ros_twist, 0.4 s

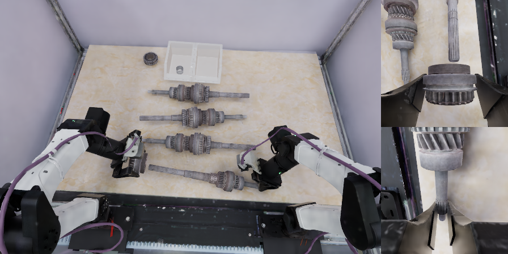R 126 -220 20, -24 46 -85, 96 -3 -28, 17. L 167 192 101, -4 -77 -63, -100 7 -2, 83. Camera -81 16 840, 46 2 -89, 4 -100 0

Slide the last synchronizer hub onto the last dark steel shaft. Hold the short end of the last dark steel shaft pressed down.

right_twist: {linear: {x: 0.000, y: 0.000, z: 0.000}, angular: {x: 0.00, y: 0.00, z: 0.00}}
right_gripper: {position: 0.000}
left_twist: {linear: {x: 0.005, y: -0.036, z: -0.003}, angular: {x: 0.00, y: -0.02, z: 0.02}}
left_gripper: {position: 0.065}
